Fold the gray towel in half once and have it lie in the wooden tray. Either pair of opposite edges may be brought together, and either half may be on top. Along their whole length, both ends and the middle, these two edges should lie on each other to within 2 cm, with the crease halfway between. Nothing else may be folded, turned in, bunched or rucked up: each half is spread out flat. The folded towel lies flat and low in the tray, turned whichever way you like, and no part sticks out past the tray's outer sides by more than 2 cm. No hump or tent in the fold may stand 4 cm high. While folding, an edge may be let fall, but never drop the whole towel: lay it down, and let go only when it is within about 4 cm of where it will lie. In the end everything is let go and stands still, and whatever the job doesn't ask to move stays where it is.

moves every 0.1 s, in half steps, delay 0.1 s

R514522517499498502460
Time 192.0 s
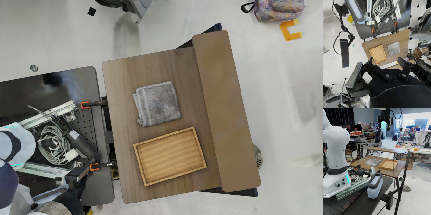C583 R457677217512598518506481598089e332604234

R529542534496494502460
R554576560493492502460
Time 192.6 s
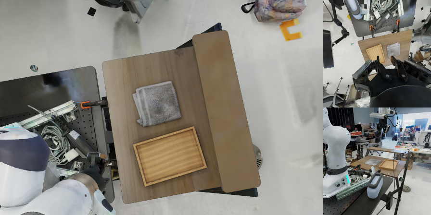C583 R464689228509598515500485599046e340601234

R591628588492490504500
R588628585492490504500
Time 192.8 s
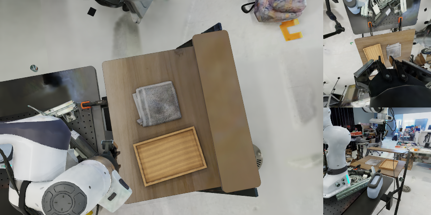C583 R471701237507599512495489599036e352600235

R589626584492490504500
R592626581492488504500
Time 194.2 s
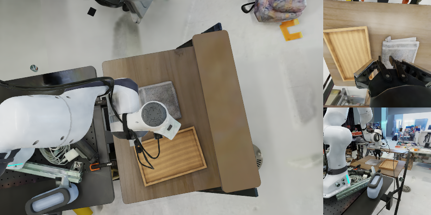C583 R498766267498600500477500597036e414621254

R521494507
R516494506
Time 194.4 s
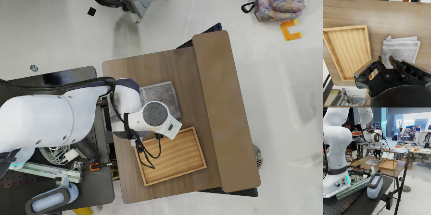C583 R499766267499600500477500597036e414621254

R513496506
R510498503
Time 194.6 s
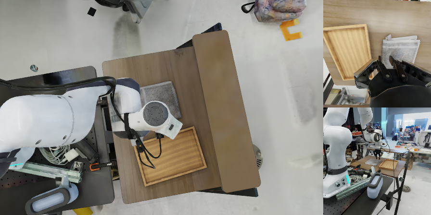C583 R499765267499600500478500597036e414621254

R507500504
R506502499
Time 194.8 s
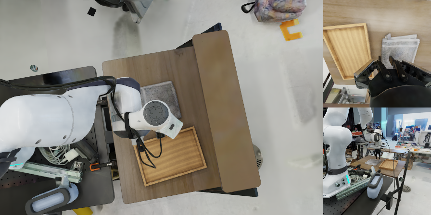C583 R500765268500600500478500598036e414621254

R503504500
R501504498
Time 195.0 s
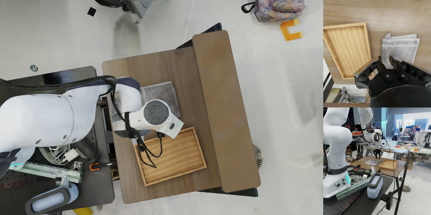C583 R500765268500600500478500598036e414621254

hold
hold
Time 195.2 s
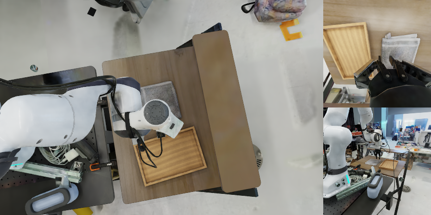C583 R501765268500600500478500598036e415622254

hold
hold
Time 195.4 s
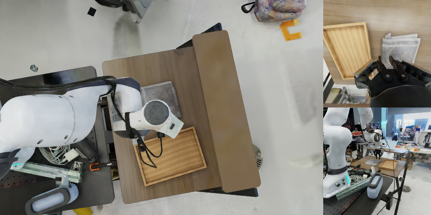C583 R501766268500600500478500598036e415622254

hold
R504524498
R508550499
R510568498
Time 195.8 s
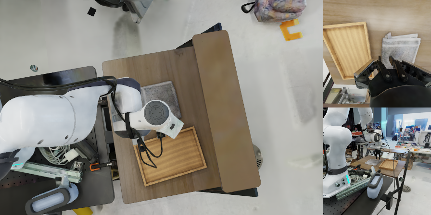C583 R501767268500600500478500598036e415622254

R508580499
R508568499
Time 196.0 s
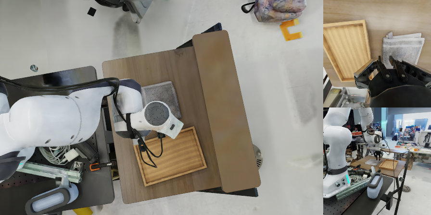C583 R501770267500600500478500598036e417624254

R507554501
R507534501
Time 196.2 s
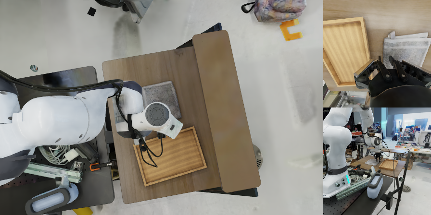C583 R501777267500600500478500598036e421628255

R506520502
R506508502
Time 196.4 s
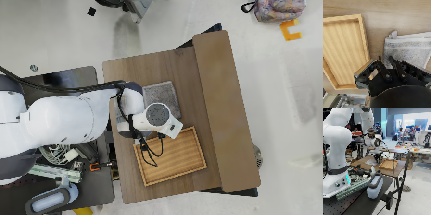C583 R501779267500600499478501598036e422630255

R504502501
hold
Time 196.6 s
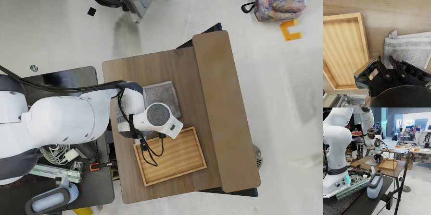C583 R502780267500600499478501598036e423631255

hold
hold
R500502500502500501464
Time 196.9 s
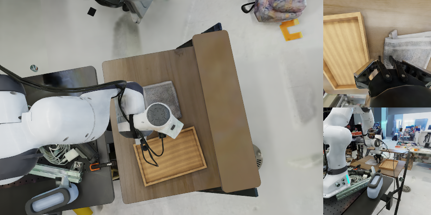C583 R502780267500600499478501598036e423631255

R500502500502500501464
R500502500502500501466
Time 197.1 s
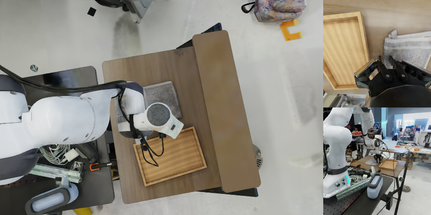C583 R502780267500600500478500598034e423631255

R497502497502500501477
R493504499500500503486
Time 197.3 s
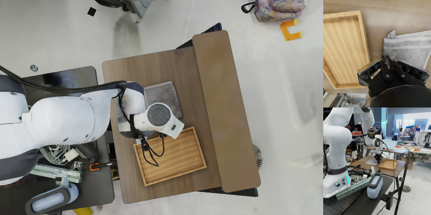C583 R503780267500600500478500598011e423631255

R493502502502498501491
R497478497500498500491
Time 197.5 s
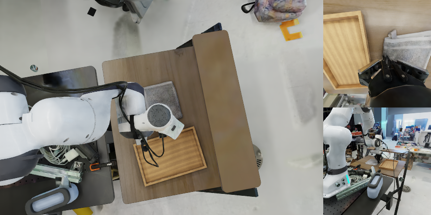C583 R503780267500600500479500598009e423631255

R496456492499496502491
R505416468
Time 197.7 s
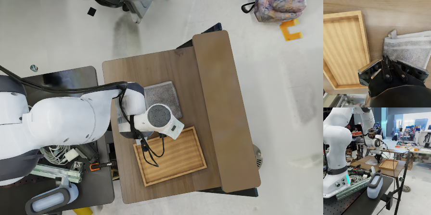C583 R503780267500600500478500598009e423631255

R511378442499494502491
R522366404499492502491
